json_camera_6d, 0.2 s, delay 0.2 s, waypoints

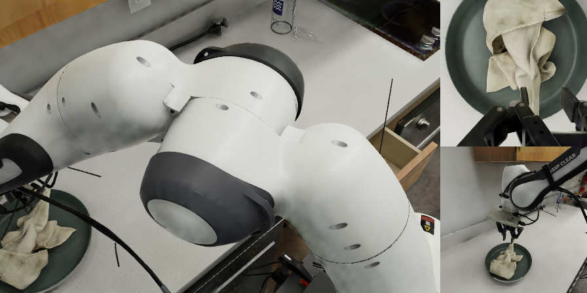R -404 112 915, -9 62 78, -88 -41 24, 42. Camera 1113, 0 -63 -78
{"arm": {"position": [-0.404, 0.112, 0.915], "rotation": [-0.470, 0.663, -0.583, -0.879, -0.415, 0.236], "gripper": 0.042}}

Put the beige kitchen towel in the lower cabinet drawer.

{"arm": {"position": [-0.400, 0.112, 0.918], "rotation": [-0.467, 0.682, -0.563, -0.884, -0.382, 0.271], "gripper": 0.042}}
